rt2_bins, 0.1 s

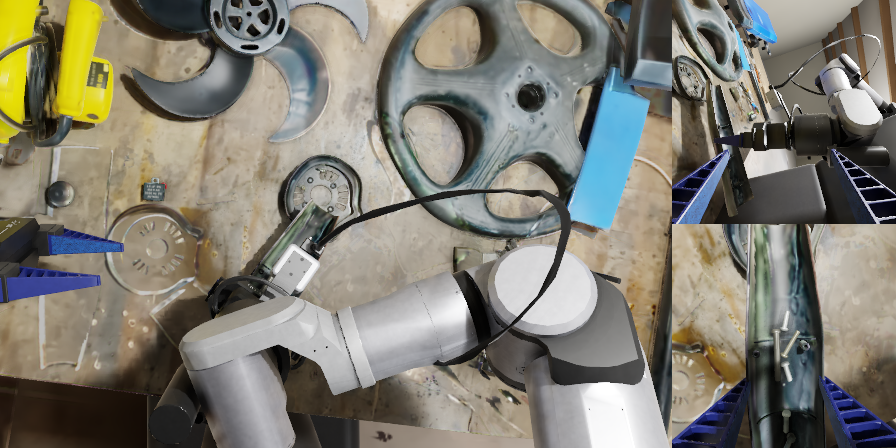R 218 -23 75, 23 -15 -96, -58 -81 -1, 68. L 278 149 226, -2 -100 1, -29 2 96, 103. Camera 297 3 861, 3 -16 -99, -1 -99 16

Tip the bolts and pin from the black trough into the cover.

0 129 129 128 128 128 128 188 128 128 128 128 128 128 0
